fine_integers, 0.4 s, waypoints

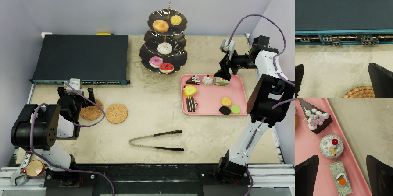R 455 -333 109, 40 70 -60, 89 -44 8, 66. L 369 299 53, 97 -2 -23, -2 -100 -3, 88. Camera -147 16 954, 47 -2 -88, -2 -100 1
45501,-33329,10946,-20883,-13571,-11114,6568,36946,29927,5318,-24576,617,-19384,8780

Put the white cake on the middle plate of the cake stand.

43697,-32152,9985,-19910,-13061,-10530,6510,36952,29930,5330,-24559,618,-19400,8780
